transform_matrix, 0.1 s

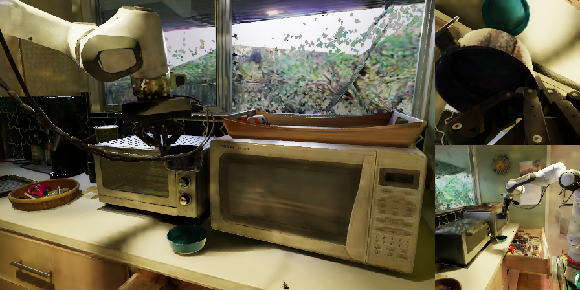R 596 -149 283, 32 15 -93, -57 82 -7, 5. Camera 52 -625 438, 85 49 -19, 50 -87 -1
matrix: -0.754 -0.571 0.324 0.596 -0.556 0.818 0.146 -0.149 -0.349 -0.070 -0.935 0.283; gripper: 0.005

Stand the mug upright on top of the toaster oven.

matrix: -0.712 -0.633 0.304 0.601 -0.612 0.772 0.173 -0.112 -0.344 -0.063 -0.937 0.319; gripper: 0.000
